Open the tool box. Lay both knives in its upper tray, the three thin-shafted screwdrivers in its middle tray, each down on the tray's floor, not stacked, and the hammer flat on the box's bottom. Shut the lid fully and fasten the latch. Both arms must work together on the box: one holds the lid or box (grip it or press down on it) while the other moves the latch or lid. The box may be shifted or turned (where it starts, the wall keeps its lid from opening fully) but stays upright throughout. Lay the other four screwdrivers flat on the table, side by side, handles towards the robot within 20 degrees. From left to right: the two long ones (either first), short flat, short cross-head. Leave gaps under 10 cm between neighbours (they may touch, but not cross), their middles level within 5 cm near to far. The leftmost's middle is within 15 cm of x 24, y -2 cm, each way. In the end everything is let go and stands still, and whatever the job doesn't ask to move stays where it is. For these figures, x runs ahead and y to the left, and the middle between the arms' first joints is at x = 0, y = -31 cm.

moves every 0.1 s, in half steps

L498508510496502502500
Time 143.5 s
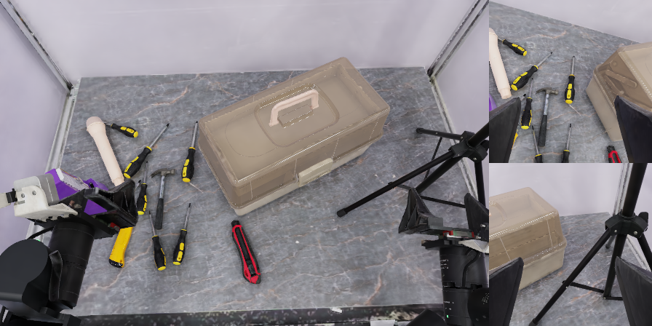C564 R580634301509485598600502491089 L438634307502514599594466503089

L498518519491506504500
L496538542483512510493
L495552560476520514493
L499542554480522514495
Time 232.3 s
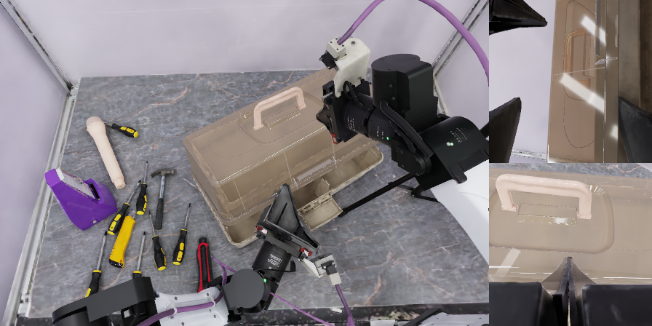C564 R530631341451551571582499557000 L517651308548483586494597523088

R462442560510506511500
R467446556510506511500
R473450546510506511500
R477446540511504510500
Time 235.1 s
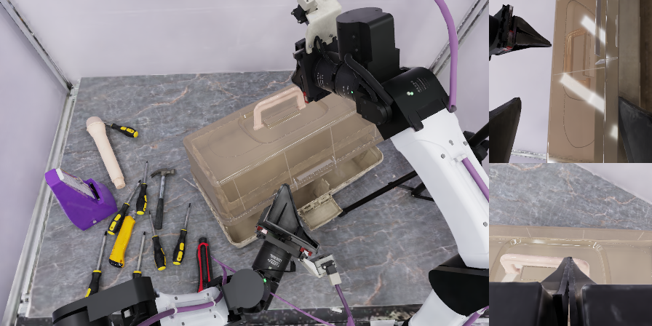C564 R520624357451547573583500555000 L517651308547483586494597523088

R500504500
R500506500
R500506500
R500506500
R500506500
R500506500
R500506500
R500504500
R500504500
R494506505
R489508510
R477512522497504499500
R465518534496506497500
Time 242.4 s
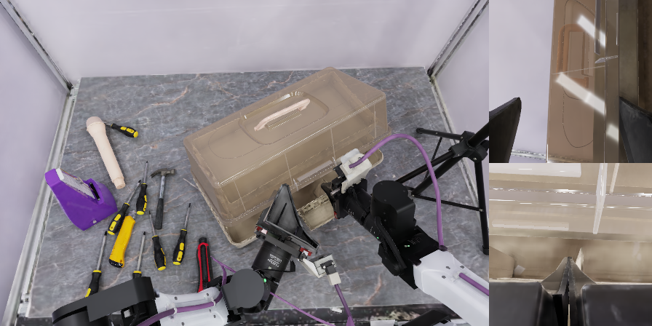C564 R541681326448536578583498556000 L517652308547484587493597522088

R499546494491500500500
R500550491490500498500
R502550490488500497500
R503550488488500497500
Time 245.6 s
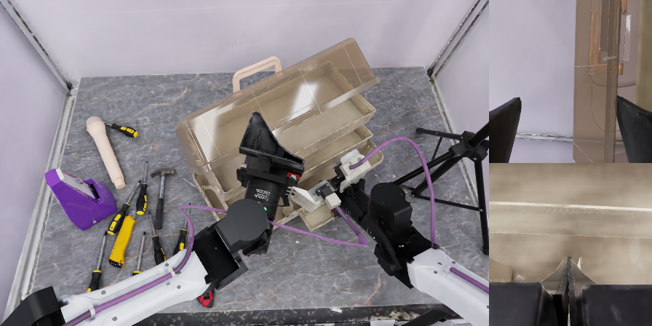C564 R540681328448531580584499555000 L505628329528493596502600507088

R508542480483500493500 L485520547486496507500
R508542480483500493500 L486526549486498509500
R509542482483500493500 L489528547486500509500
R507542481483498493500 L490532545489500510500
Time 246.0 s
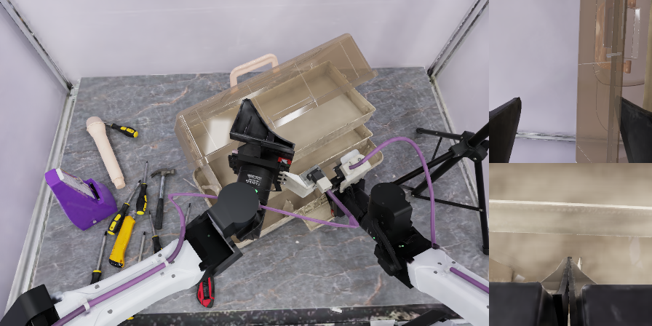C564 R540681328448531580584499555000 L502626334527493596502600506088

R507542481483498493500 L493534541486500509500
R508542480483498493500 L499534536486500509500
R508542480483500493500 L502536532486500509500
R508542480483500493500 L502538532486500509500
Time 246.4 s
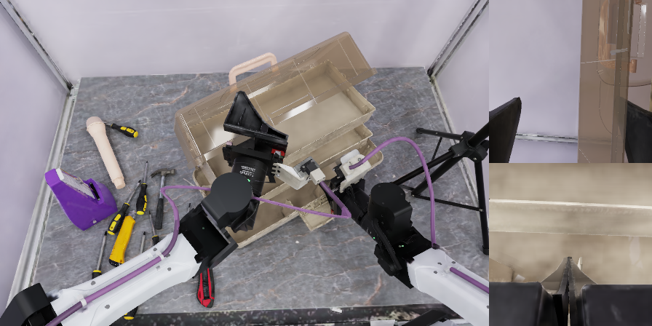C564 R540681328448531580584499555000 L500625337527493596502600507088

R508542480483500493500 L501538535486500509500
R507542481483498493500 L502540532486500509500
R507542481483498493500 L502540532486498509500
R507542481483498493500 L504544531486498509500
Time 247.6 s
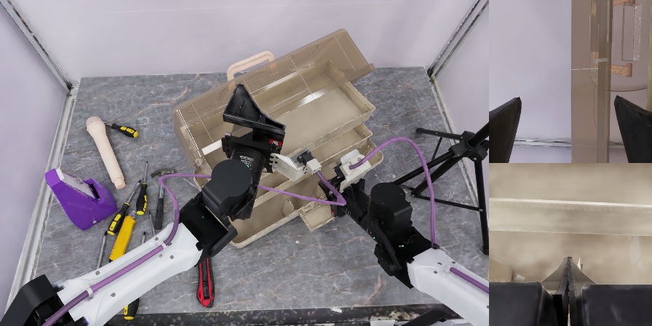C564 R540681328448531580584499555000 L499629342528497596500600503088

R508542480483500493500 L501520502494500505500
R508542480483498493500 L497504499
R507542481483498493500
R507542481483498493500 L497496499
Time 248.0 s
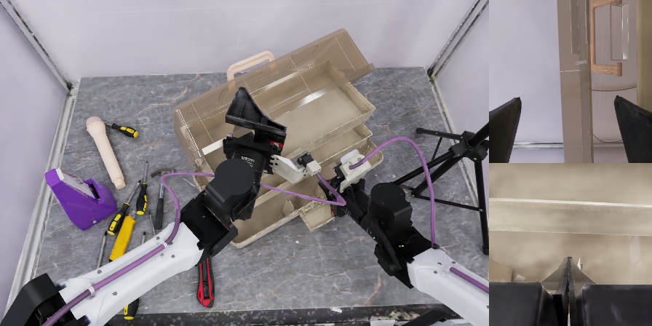C564 R540681328448531580584499555000 L500631342528500596498600500088

R508542480483500493500 L497496499
R508542480483500493500 L497496499
R508542480483500493500 L497496499
R507542481483498493500 L499496498
R507542481483498493500 L499496498
R507542481483498493500 L499496498
R508542480483500493500 L499496498
R508542480483500493500 L499496498
R509542482483500493500 L499496498
R507542481483498493500 L499496498
R507542481483498493500
R507542481483498493500
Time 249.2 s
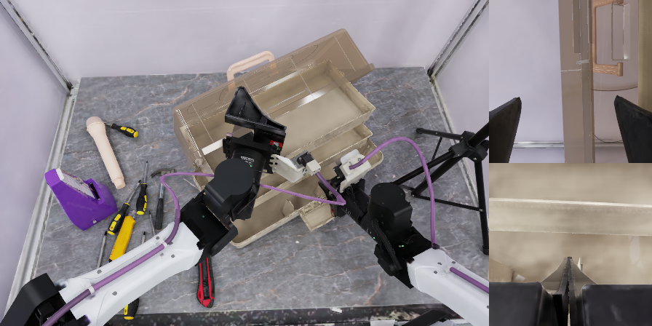C564 R540681328448531580584499555000 L499630342528500596499600500088

R508542480483500493500
R509542482483500493500
R509542482483500493500
R508532480483498493500 L504502485
R509524478483498493500 L509504472
R510506475483500493500 L518508445
R514490473483500493500 L525514422
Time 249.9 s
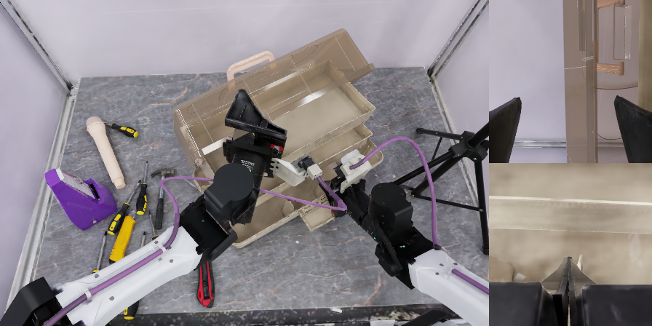C564 R541681327448533579584499555000 L501630339529499596500600501088

R512482474486500493500 L525518422
R511470477488498494500 L515522420499494503490
R511454481494498496500 L504526420499490503490
R510448484 L499530423497490504492
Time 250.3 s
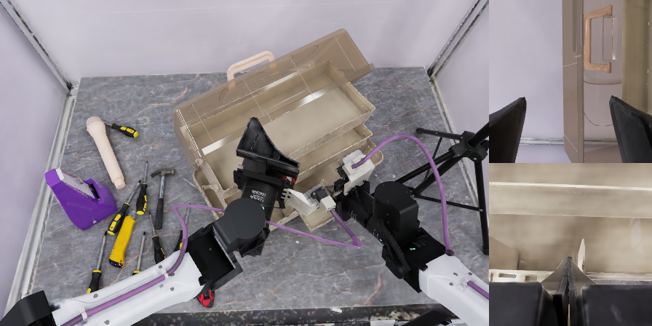C564 R542679323450540577584500555000 L505632326531499595501600501078

R521440470 L497530428490492498490
R531434459505494502500 L489528441484494494491
R540432445512490506500 L485528463475494485490
R547438440517488507500 L485536478466498485500
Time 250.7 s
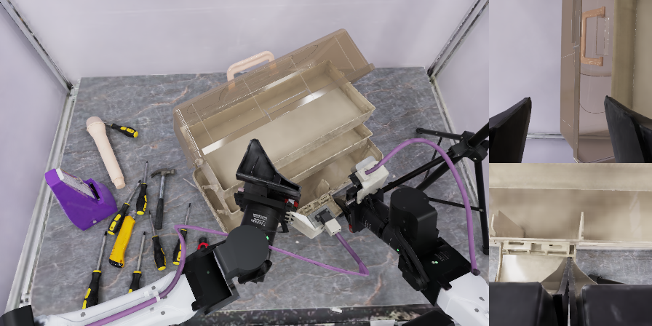C564 R548675315450543575584502555000 L505632318531501595507600497067

R538460444516486506500 L490542489465500488500
R517496439512480503500 L497540495462502485500
R500516440512478503500 L500530496459504480500
R493512452512480503500 L503522496465504483500
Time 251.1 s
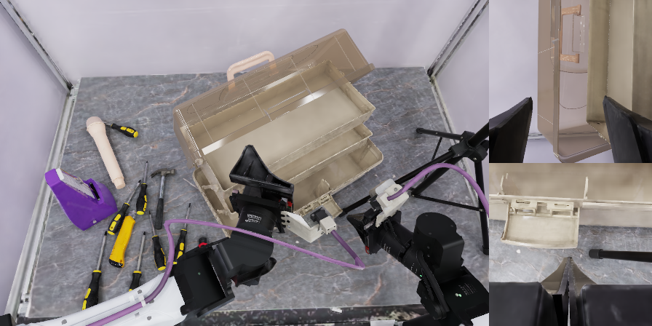C564 R553679304445542572581504559000 L504635316533513594516597482066

R471508463514484502500 L499520498467504482494
R448494474517488503500 L497526499465504483494
R432500475519492502500 L499528498465506483495
R429498481518500505500 L499524498465506481500
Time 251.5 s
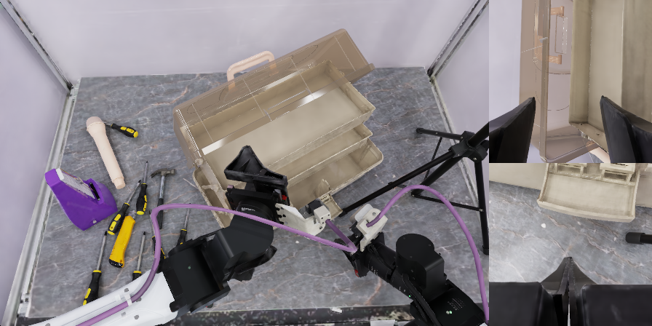C564 R545689293438547563573503568000 L504637316536522591524592468060

R436484495522512509500 L500520496466506481500
R434476505524518513500 L500518496466506481500
R451464519523520516500 L500516496472504487500
R444462531523522520500 L500516496470504483494
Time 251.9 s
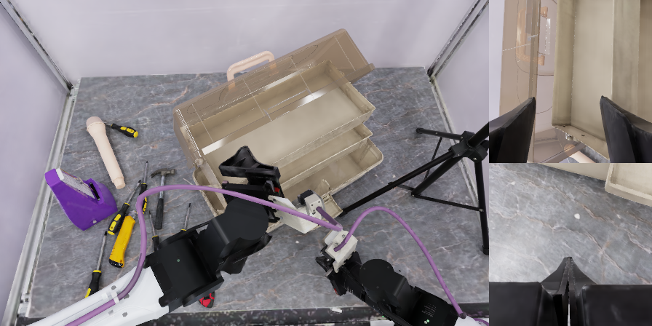C564 R536696287440550562571498571000 L504638316541530586531584456059

R430458540524522526500 L499516494467506482494
R423456539525518528500 L499516494467506482495
R411456545526512532500 L499514494463506478500
R410438563531514541500 L500514491462506476500
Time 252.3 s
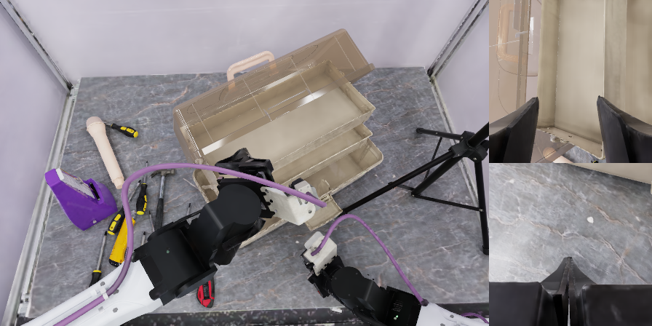C564 R530703287444552564573494568000 L503639316546537581538574445054

R412422566533512546500 L503514492466506481500
R415414567533510546500 L502516490463508478494
R417402566534506548500 L503516488463508478494
R426402562530506545500 L502514490466508481500
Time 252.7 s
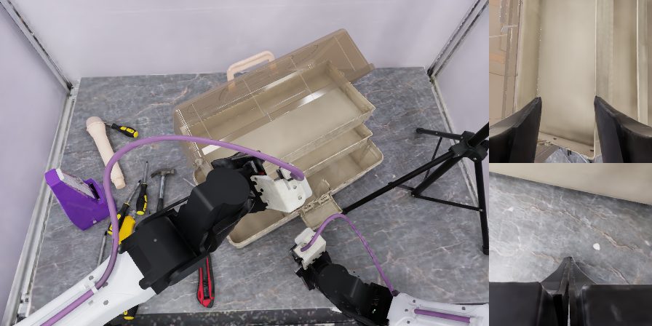C564 R524706292444546568575494566000 L502641317552543574544560434049

R433406563529504542500 L503512488465508479500
R438404561530502539500 L505512487465508479500
R443408561529502537500 L506508488465508479500
R449412551526500532500 L504506489475506485500
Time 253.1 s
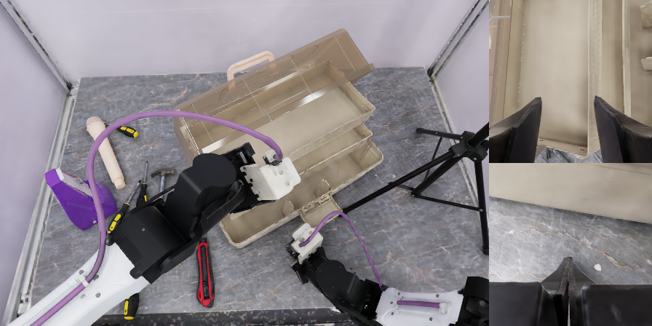C564 R521705296442540571577496564000 L502641316558547567548546425049

R449414546525500530500 L506508488469508482494
R448414545524498531500 L506514488463508478494
R453418540522498527500 L502514490456508472493
R458422538521500525500 L506516490452510470500
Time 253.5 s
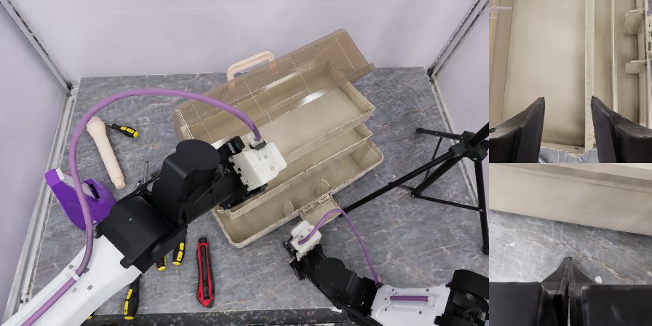C564 R519704298441537572577497564000 L500641317565548559551530420042

R461422534520500524500 L511520486450514469495
R462424532520500524500 L515524484448514470500
R462426532519500522500 L516524483455514475500
R464428531519500522500 L516520483462512481500
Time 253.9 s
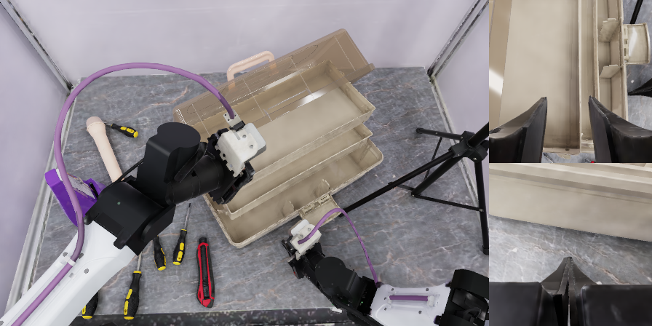C564 R518701299440534573577497564000 L500643316573548548551507414038

R467434529517500521500 L516514483474510488500
R480450518512500516500 L514510487481508493500
R492470511507500510500 L511510490486506498500
R496484502503498505500 L508510494489504501500
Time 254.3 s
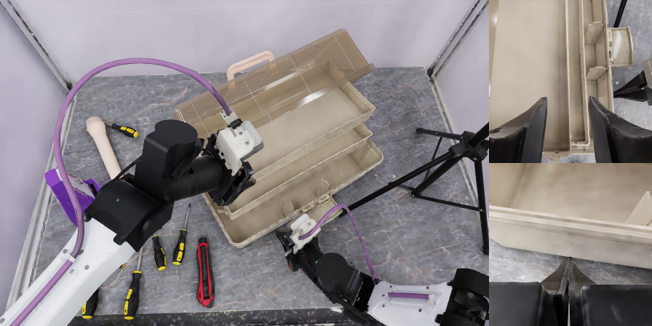C564 R515695302439526575577499564000 L501642315577547543549500413038

R497490499 L505512497490502503500
R499494498 L503512501492502502500
L502510499495500503500
R501504497 L499506498
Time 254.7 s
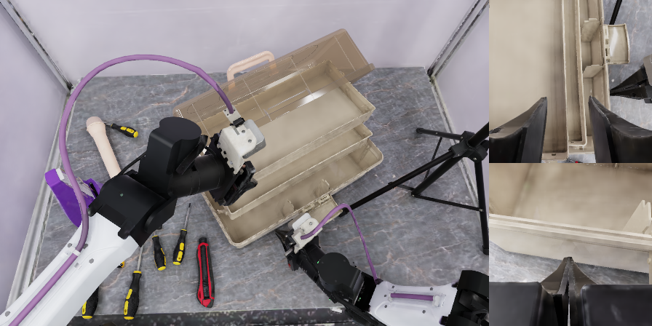C564 R514693302438524575577499564000 L502644315577549540548496412038

R502506499
R502506499
R502506499 L500496500
R502506499 L500496500
R502506499 L500496500
R502506499 L500496500
R502506499 L500496500
R502506499 L501496502
R502504499 L499496503
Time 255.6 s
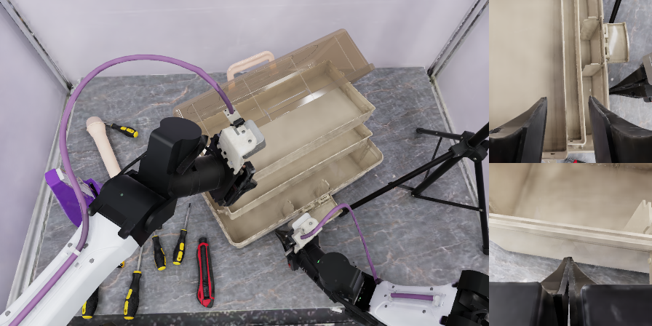C564 R514694302438524574577500564000 L502644315577550540548496412038

R502504499 L499496503
L499496503
hold
hold
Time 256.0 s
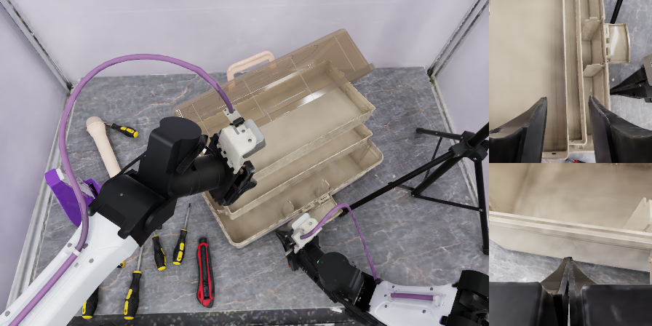C564 R514694302438525574577499564000 L502644315577550541549497413038

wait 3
L504504503
L507506505
R501500502 L519516511
R503500505 L527526520500498500500
R503500505 L527526518
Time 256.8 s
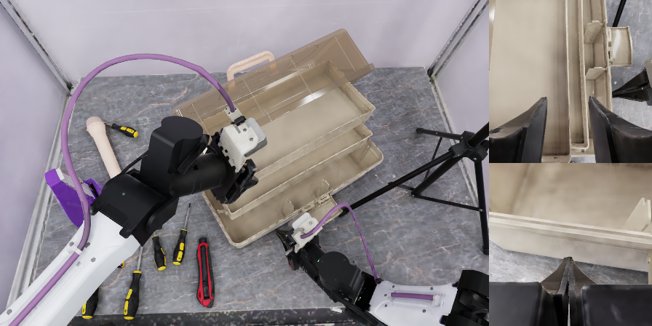C564 R515694302438525575577499564000 L503644316577549542549498413038

R502500508500498500500 L528538518
R503500510 L523538516497496499500
R501500511502496499500 L522536514
R500500509 L518544509496498500493
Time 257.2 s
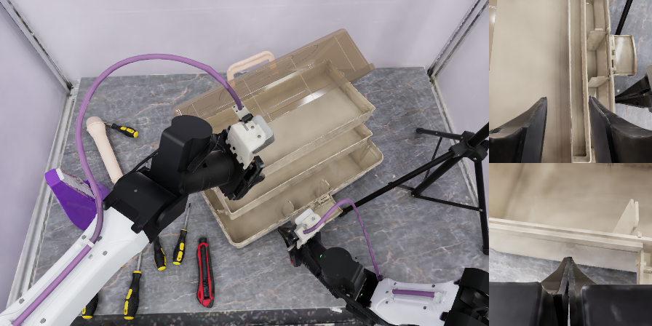C564 R516694304438525575577500564000 L506645318577547544550499413037

R496500506502494499500 L513554505495498503493
R495500504502494499500 L510560502493500503495
R495498504 L509560500493500503500
R495498503 L506556499493500503500
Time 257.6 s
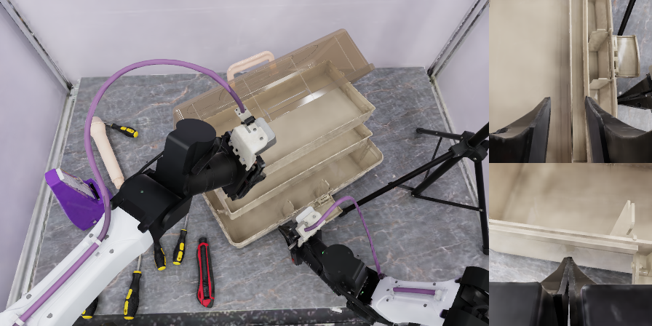C564 R516694305437525574576501565000 L507648319577547544551499414031

R495498503 L506554499493500503500
R495498503 L505548497493500503500
R495498503 L505544497493500503500
R495498503 L505542496493500503500
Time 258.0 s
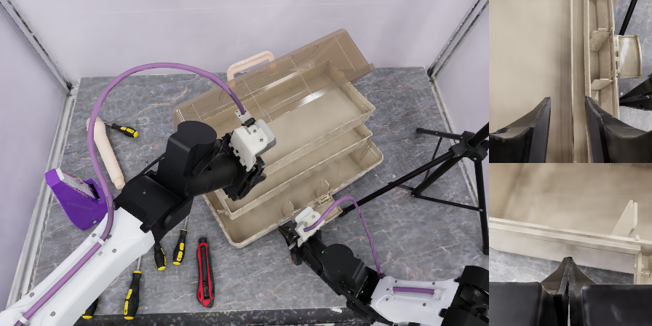C564 R516695305437526573576500565000 L507649320577546545551499414031

R496494502 L505542496493500503500
R496492502 L504544494491502504500
R496492502 L504538494493502503490
R498494501 L503522496495500503490
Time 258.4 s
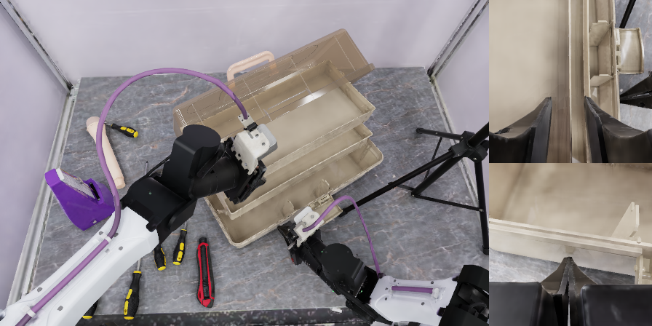C564 R516695305437525573575499566000 L507654319576549543551497414025

R498496501 L501508497498500501492
L502496499
L501494502
L499496503
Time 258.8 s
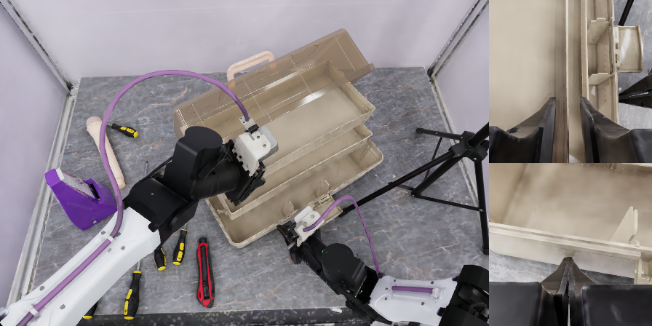C564 R516694305436524573575499566000 L507655319576550543551496414021

L499496503
L498496501502500499479
L498496501502500499479
L498496501502500499487
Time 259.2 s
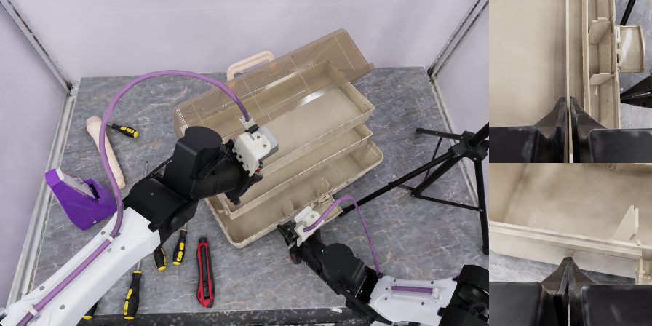C564 R516694305436524573575499566000 L507655319576549543551498414003

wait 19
L501496502
L498494505
L493488512
L491484518
L485478529
L481474538
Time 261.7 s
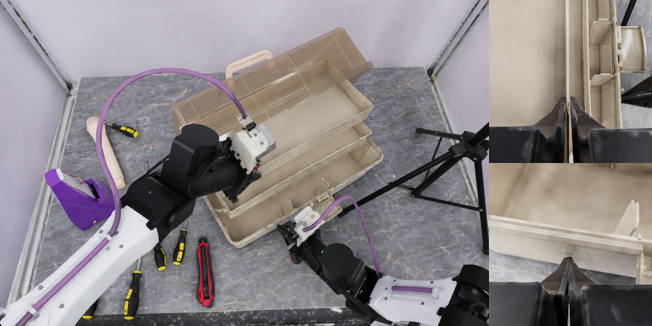C564 R516694305436524573575499566000 L506654320576549543551496414003

L475470550
L470468559
L465470566
L460472574507502505499
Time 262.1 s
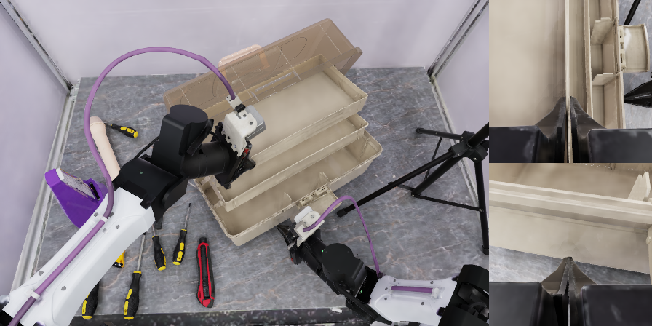C564 R516694305436524573575499566000 L503651326578549539550489414002

L457474581512500507499
L453480587516500510499
L452488589519500511499
L449496593519500513499
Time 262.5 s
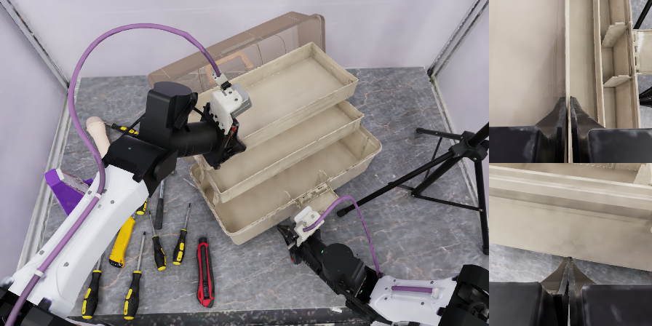C564 R516694305436524573575499566000 L498648335578548540550488414002

L452506589517500512499
L457516581512502512498
L468520562507506510498
L478518546503510507499
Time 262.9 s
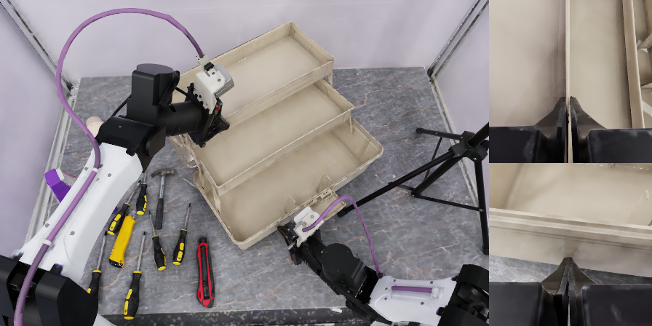C564 R516695305437526573575499566000 L490650348575548546555495416003

R498494501 L485516534501510506499
R496492502 L490512525500510504498
R496490502 L492510521501512502498
R496490502 L495508518501512502498
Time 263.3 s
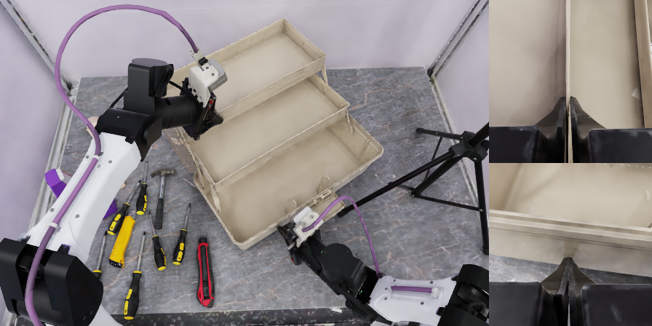C564 R516695305437526573575499566000 L486653353574549546555495417003

R499490503 L498506514501512502498
R499492503 L502504513501512502498
R498492501 L501500511501512502498
R496492502 L503498510501512502498
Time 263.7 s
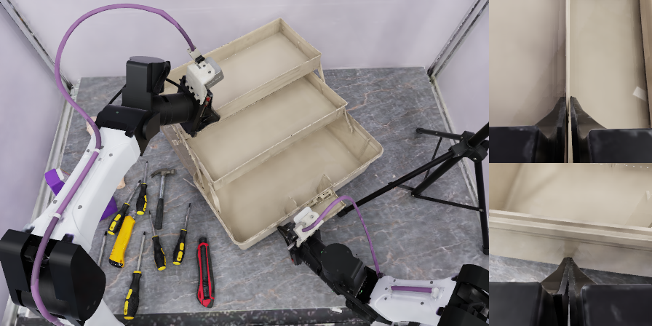C564 R516695305437526573575499566000 L485655356574549546555495416003

R498492501 L502498508503510501498
R499494503 L503498510503510501498
R498496501 L503498510503510501499
R498496501 L504498509503510501499
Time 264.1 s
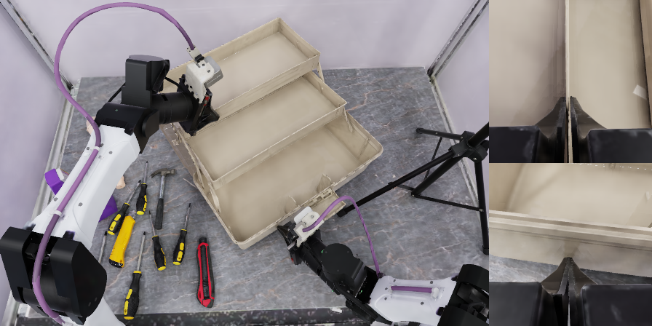C564 R516695305436525573575499566000 L484655356574550545554495416002

L506498508503510501499
L509498505503510501499
L509496505503510501499
L509496505503510501499
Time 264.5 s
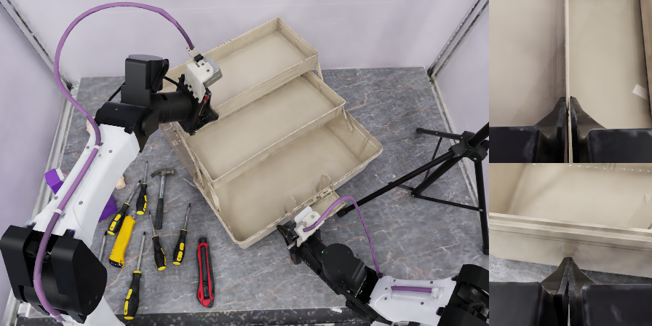C564 R516694305436524573575499566000 L484656357574550545554495416002

L507496505503510501499
L508496503504510498499
R502504499 L509494500504508498499
R502504499 L508494498504506498499
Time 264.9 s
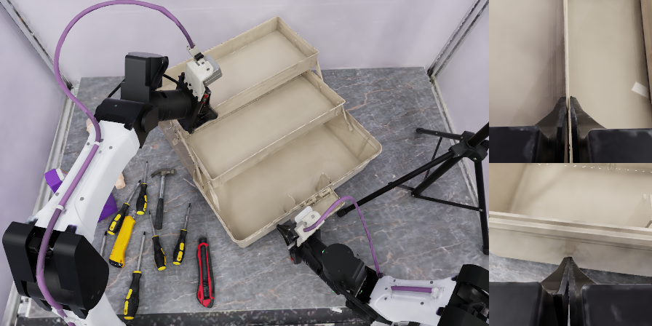C564 R515694305436524573575500566000 L484656358574551544553496415002

R502504499 L508494498504506498499
R502504499 L508494498503506496499
R502504499 L508494498
R502504499 L508494498
R502506499 L508494498
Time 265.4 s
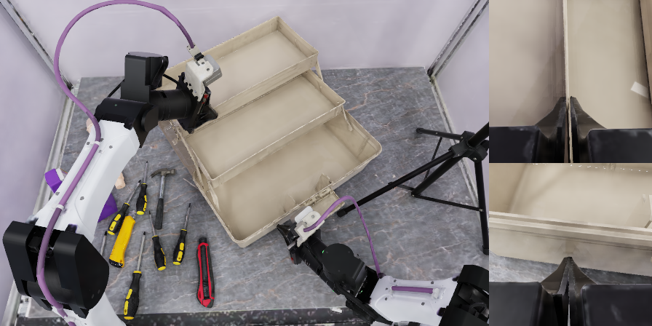C564 R516694305436524573575500566000 L484656358575550544553496415003

R502504499 L508494498
L508494498
L508494498
L506494499
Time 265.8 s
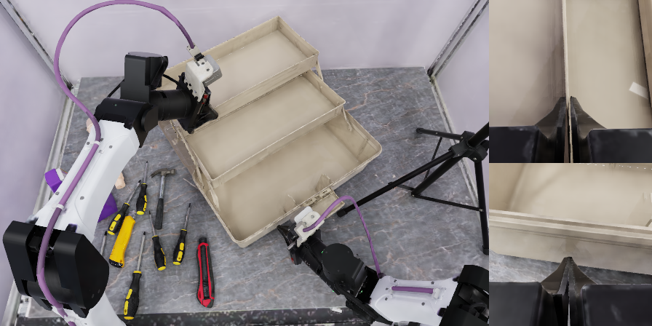C564 R516694305436525573575499566000 L484656358575550543552496414003

L506494499
L504494500
L504496500
L503496501
L503496501
L503496501
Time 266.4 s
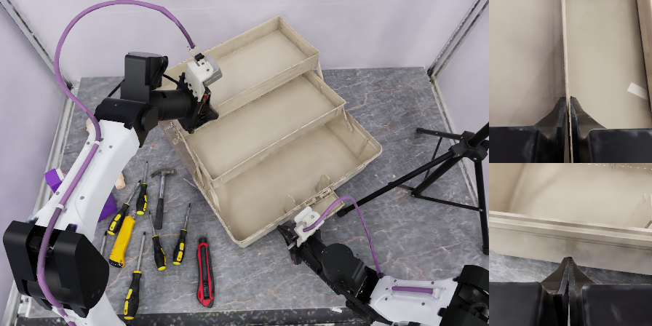C564 R516694305436525573575499566000 L484656358576550542551496414003

L503496501500500500514
L502498499500500500506
R505498491 L498500501501498502518
R510496480497500499500 L479520503496490511510
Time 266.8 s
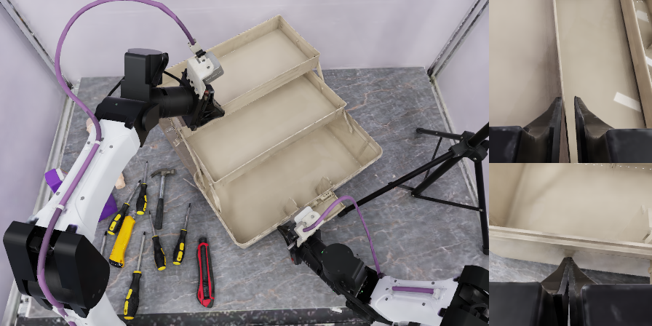C564 R516694305436525573575499566000 L488652357581544539545496411016

R528492458493500495500 L471518496493488512523
R550494438489500490500 L461510497492484515513
R550512443485502487500 L457510498492484515509
R569528449480504481500 L451492495493482517500
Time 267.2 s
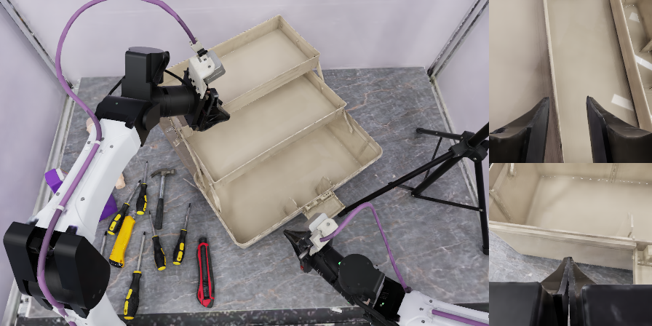C564 R519684299434520572574501567000 L489650356583542537543496410034

R583548456474504473500 L445478491493482517500
R591558454472504469500 L443472487491480518500
R596536470477502475500 L443476487493480517500
R597540485477500475500 L441488488491480518500
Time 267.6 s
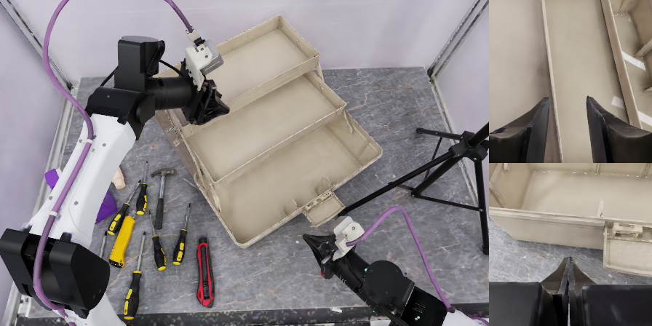C564 R530679296437523574576502565000 L489642355583541537542496409034

R592548494475498472500 L441500488489480519500
R582534501479494475500 L442510494489480519500
R566512504482486482500 L442518499491478518500
R560490514488484488500 L443528501491478518500
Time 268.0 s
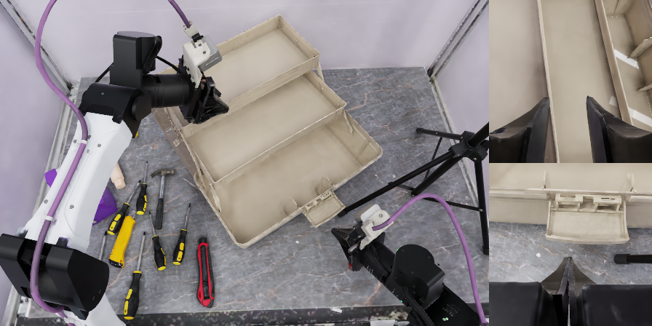C564 R546680300444532576581500559000 L489639353584541536542495409034

R533492504492482493500 L442528503492478520500
R524486500494480496500 L444528503492478520500
R525482501494480496500 L442528503492478520500
R539470512496486497500 L447526505493478519500
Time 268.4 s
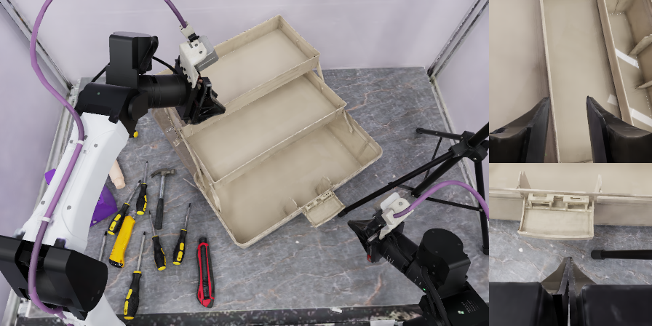C564 R555676303444533576580499559000 L486639353582543537544494410034

R548452512497500499500 L456526505495482518500
R537448498498504501500 L472528507496486515500
R522456490496504502500 L482530509495490513500
R524450486496514502500 L487528511495492509500
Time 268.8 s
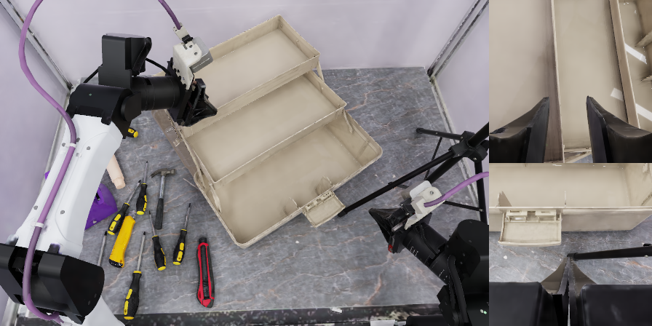C564 R562666305449530580584497555000 L482640353578547541548495413034

R529452486495524503500 L494520510498494505500
R532458487492526502500 L497512508
R535462490493530503500 L501508506
R534474493491530504500 L503498507
